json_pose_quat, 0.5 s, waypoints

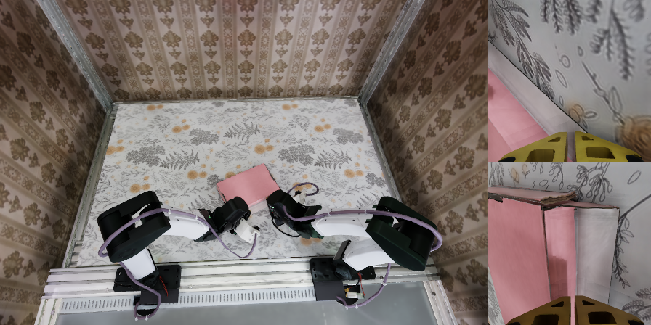R 232 -99 34, 64 27 -71, -66 -28 -70, 0. L 199 -7 12, 45 -49 -75, -53 53 -66, 0. Camera -146 25 935, 52 -3 -86, -5 -100 1
{"right": {"position": [0.232, -0.099, 0.034], "rotation": [0.314, -0.774, 0.509, -0.209], "gripper": 0.000}, "left": {"position": [0.199, -0.007, 0.012], "rotation": [0.122, -0.354, 0.866, -0.332], "gripper": 0.000}}

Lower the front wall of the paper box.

{"right": {"position": [0.233, -0.099, 0.030], "rotation": [0.315, -0.775, 0.508, -0.206]}, "left": {"position": [0.188, 0.011, -0.007], "rotation": [0.116, -0.356, 0.885, -0.277]}}
